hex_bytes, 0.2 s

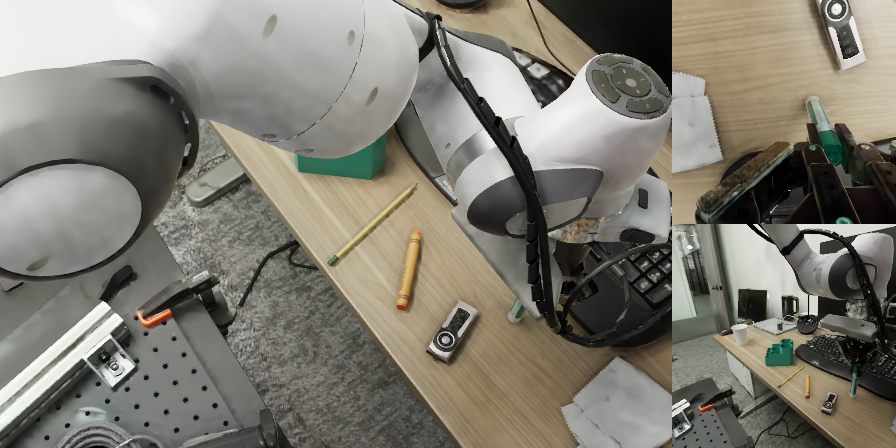R 226 787 394, 0 100 0, -53 0 85, 18. Camera 886, 0 86 52, 100 0 0

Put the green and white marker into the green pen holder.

8018017AD800800800FFF
